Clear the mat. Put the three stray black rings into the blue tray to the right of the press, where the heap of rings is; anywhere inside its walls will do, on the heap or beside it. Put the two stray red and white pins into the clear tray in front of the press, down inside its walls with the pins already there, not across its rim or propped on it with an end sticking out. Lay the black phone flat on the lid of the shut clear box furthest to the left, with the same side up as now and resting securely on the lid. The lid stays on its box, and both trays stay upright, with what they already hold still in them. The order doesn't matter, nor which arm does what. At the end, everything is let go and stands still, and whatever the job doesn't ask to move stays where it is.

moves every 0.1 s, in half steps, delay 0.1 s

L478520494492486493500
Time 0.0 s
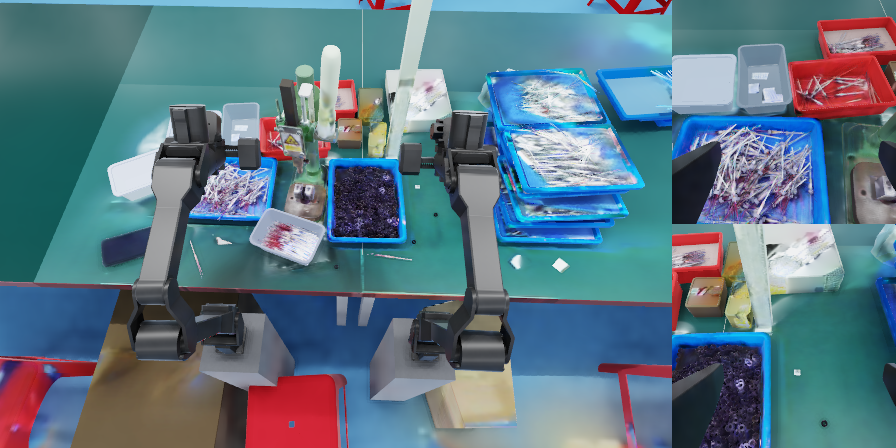C561 R559662388503564577600500496086 L442661393501563578600501498087

L458542487488470487500
L430570476480450477500
L412586470476436473500
L401594467474428472500
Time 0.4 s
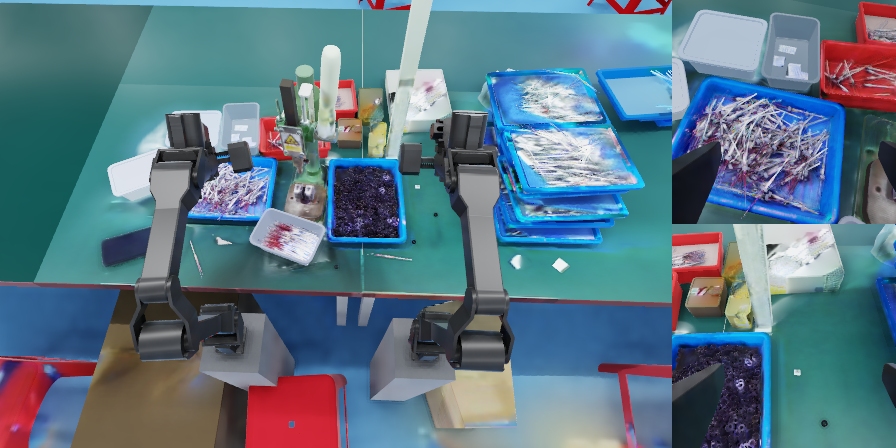C561 R559662388503564577600500496086 L430673389487573567595490529087

L403596468476426473500
L403594468480424474500
L401594467483422477500
L403594465483422480500
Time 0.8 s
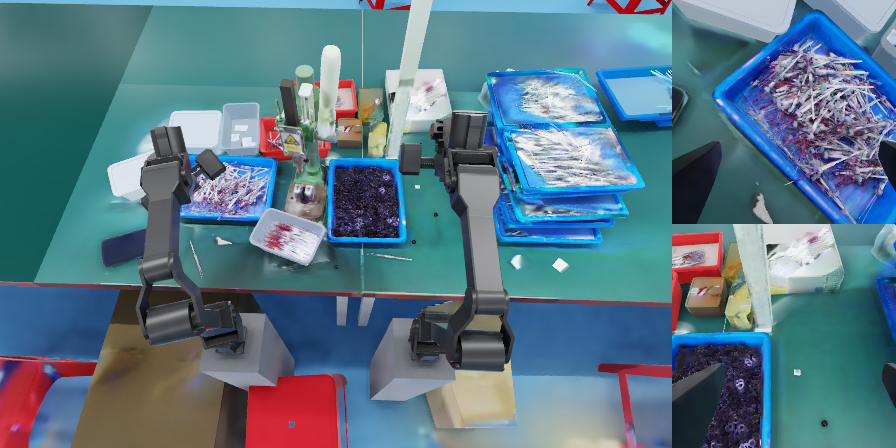C561 R559662388503564577600500496086 L410692382470585543564485575087

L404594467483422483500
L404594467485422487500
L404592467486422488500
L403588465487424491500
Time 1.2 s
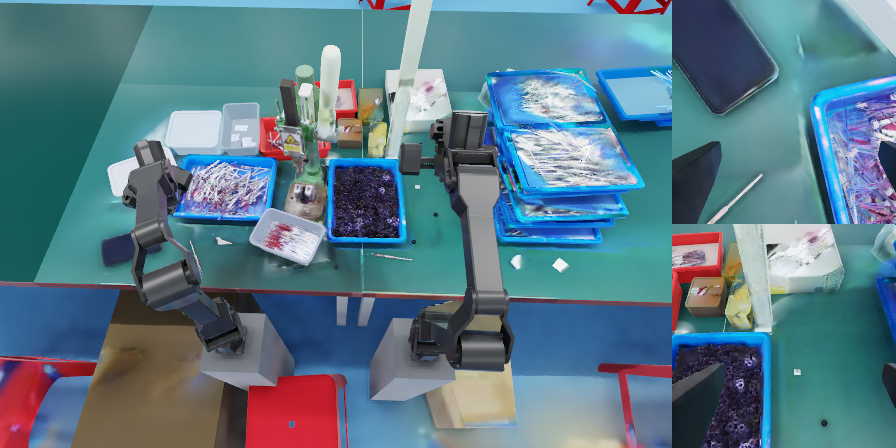C561 R559662388503564577600500496086 L391711375463592513515492599087

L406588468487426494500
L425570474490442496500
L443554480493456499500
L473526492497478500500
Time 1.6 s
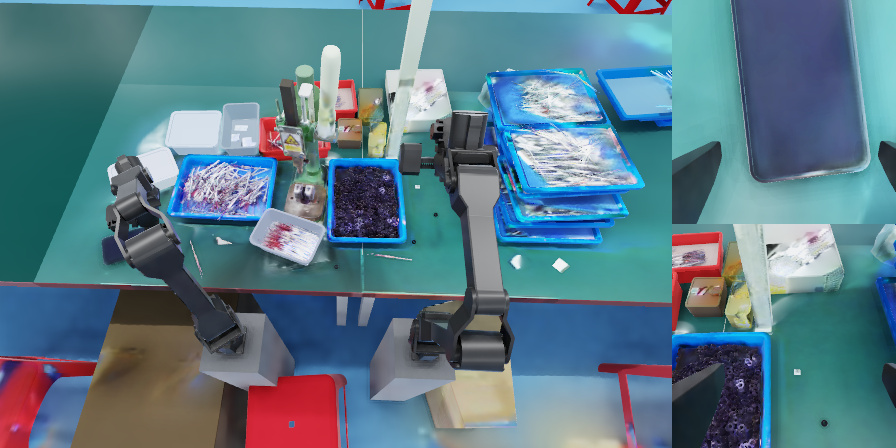C561 R559662388503564577600500496086 L376725369464593492475499597087

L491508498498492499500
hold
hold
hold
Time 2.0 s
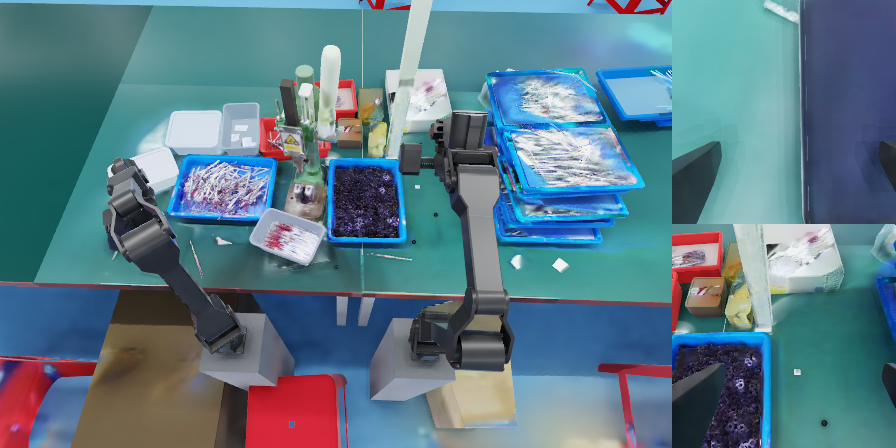C561 R559662388503564577600500496086 L374727368465593488469500595087

hold
L499498526
L497498548
L497498558502498501500
L498498554
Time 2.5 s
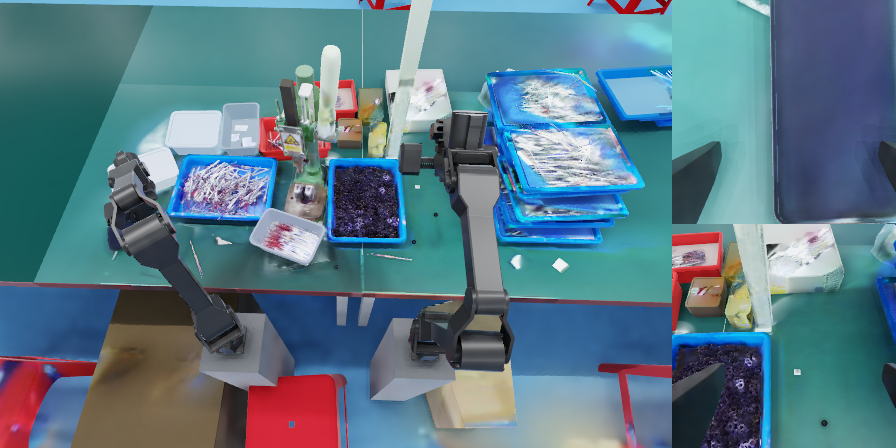C561 R559662388503564577600500496086 L374727376465593488469500595087

L498498530
L499500510
hold
hold
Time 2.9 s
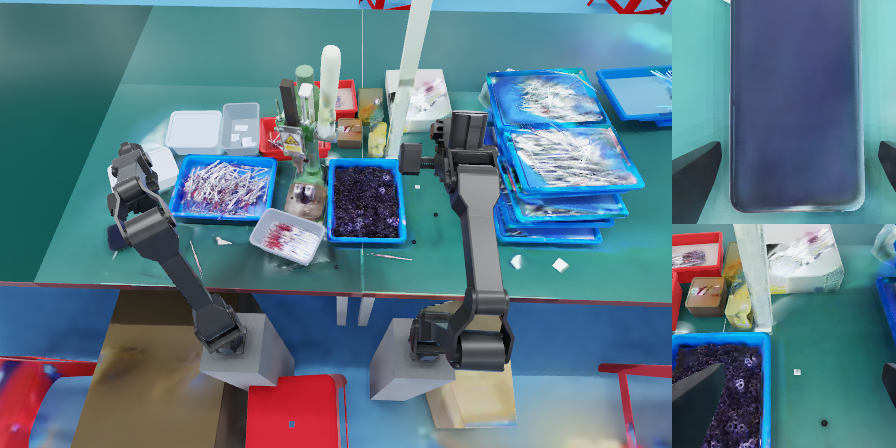C561 R559662388503564577600500496086 L373727380465593488468500595087

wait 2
L493504496
L488508492500498500500
L491508495
L497504500
L500504500
